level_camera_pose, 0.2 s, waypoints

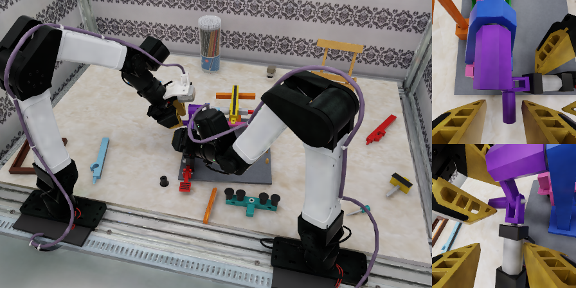R -79 683 709, -51 46 72, 82 50 26, 47. L -101 662 774, 57 82 -1, -9 5 -100, 38. Camera 755, 0 70 71, 100 1 0
R480671427449546572582550526047 L475666444557582499491505400038

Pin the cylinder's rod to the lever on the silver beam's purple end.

R482673427452548574583553519048 L472667443553585498493502400039
